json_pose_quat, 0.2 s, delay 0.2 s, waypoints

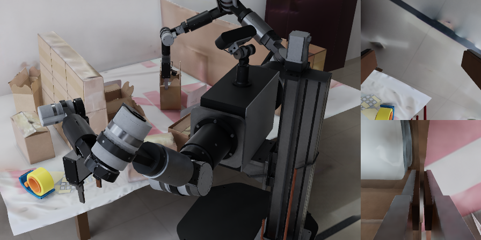R 653 -460 142, 0 0 -100, -50 87 0, 3. L 334 542 294, 0 0 -100, 0 100 0, 74. Base. Head -22 47. Camera -435 1371 1191, 42 -76 -51, -88 -48 0
{"right": {"position": [0.653, -0.460, 0.142], "rotation": [0.001, -0.257, 0.967, 0.000], "gripper": 0.003}, "left": {"position": [0.334, 0.542, 0.294], "rotation": [0.002, 0.002, -1.000, 0.002], "gripper": 0.074}, "base": [0.000, 0.000, 0.000], "head": [-0.389, 0.818]}

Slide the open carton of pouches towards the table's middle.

{"right": {"position": [0.653, -0.394, 0.142], "rotation": [0.001, -0.195, 0.981, 0.000], "gripper": 0.001}, "base": [0.000, 0.000, -0.001], "head": [-0.386, 0.817]}
